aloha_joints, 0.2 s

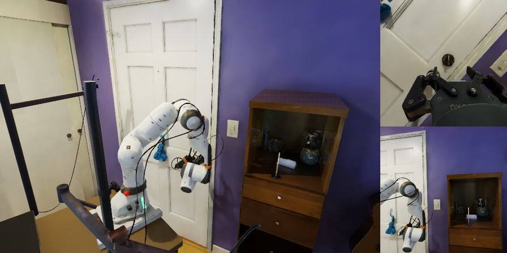R joints -31 45 16 -140 123 84 -53, 548 103 -489, 79 56 23, 29 -69 67, 87. Camera -383 -922 184, 61 73 -31, 77 -64 0
[-0.543, 0.793, 0.273, -2.444, 2.151, 1.463, -0.927, 1.00]

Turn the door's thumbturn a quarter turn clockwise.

[-0.543, 0.793, 0.273, -2.443, 2.151, 1.462, -0.927, 1.00]
